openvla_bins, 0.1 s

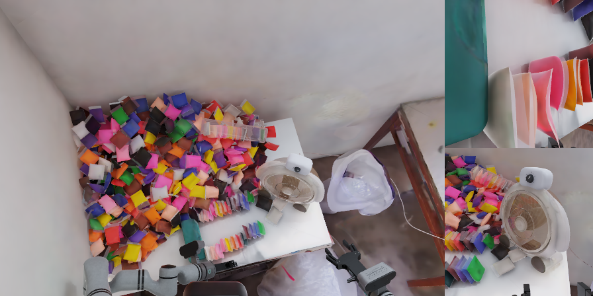R 384 337 1061, -32 -43 84, 92 -34 18, 64. L 46 445 1211, 67 13 73, 70 -45 -56, 0. Camera 1300, 1 -45 -89

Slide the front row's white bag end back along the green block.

128 128 128 128 128 128 255 124 123 131 131 128 131 0
